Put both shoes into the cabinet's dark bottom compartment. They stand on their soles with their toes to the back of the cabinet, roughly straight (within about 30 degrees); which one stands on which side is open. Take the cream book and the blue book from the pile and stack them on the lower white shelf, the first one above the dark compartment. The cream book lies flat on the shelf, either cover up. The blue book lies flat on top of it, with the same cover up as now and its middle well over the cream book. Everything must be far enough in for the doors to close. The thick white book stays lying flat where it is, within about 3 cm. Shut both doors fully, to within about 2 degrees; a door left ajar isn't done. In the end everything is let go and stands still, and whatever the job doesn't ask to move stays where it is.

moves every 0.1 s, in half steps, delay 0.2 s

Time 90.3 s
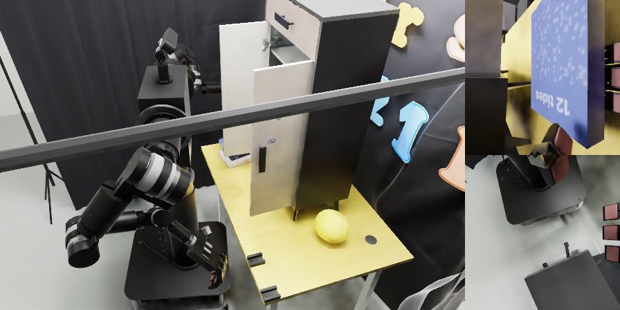C538 R464822485528565571512571430094e365742456 L526844757585553502545426551056e438753754 E500541

L498498500500500500489
L498500500
hold
hold
hold
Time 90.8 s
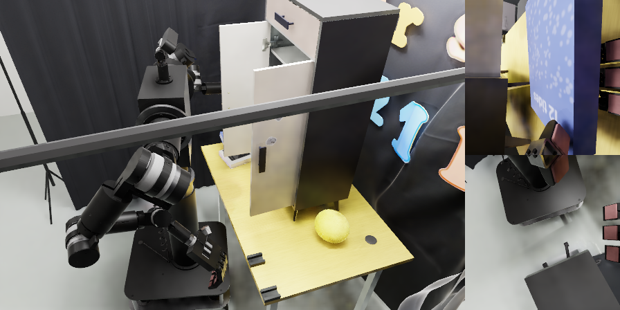C538 R464822485528565571512571430094e365742456 L526844757585553502545426551043e438753754 E500541

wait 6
L500494500491500489500
L500486500482500477500
L496488504480498477500
L496488504478496476500
L498494502487496487500
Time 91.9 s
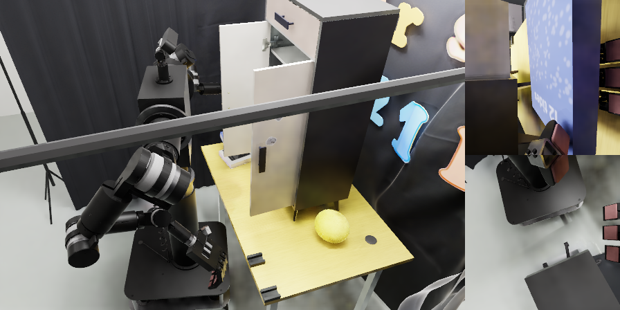C538 R464822485528565571512571430094e365742456 L527842757590542497536427557042e434754754 E500541

hold
hold
hold
hold
hold
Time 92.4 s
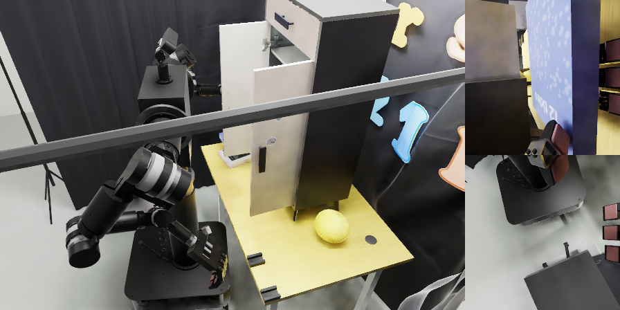C538 R464822485528565571512571431094e365742456 L525841758594535496529429564042e429754754 E500541

L484490501
L468480504498500498500
L444478496496498498500
L425476485494494498500
L413482480494494498500
L411490478494494498500
L411492480496494498500
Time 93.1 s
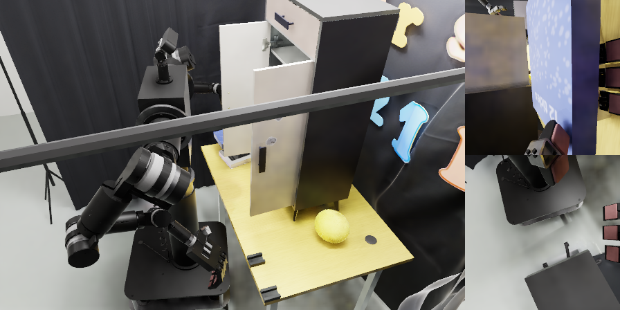C538 R464822485528565571512571430094e365742456 L513835755595532497526430567042e414750757 E500541

L409494482496494500500
L407496482498494500500
L409496484498496500500
L407496486498496500500e427462487
L411498488e429462483
